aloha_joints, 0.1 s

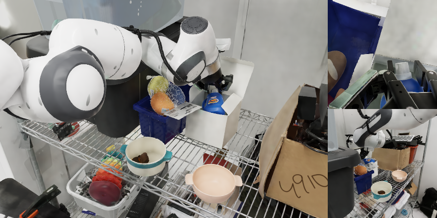R joints 8 77 -20 -41 32 148 146, 925 -13 145, 54 3 -84, 28 -95 15, 36. Camera 84 -394 672, 68 48 -55, 58 -81 0
[0.137, 1.336, -0.350, -0.724, 0.556, 2.575, 2.556, 0.41]

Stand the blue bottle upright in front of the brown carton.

[0.138, 1.336, -0.351, -0.724, 0.556, 2.575, 2.556, 0.41]
